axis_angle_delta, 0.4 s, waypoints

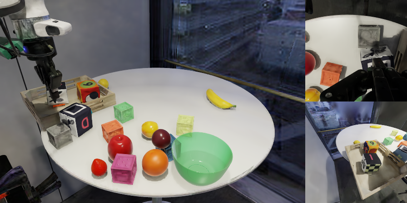R 356 111 166, 3 -4 -100, -5 100 -4, 2. Camera 185 -490 448, 60 64 -48, 72 -69 0

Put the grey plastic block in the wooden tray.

position: -1.5 -0.5 -4.4; rotation: 0.72 0.61 0.32 3.1; gripper: 6.1
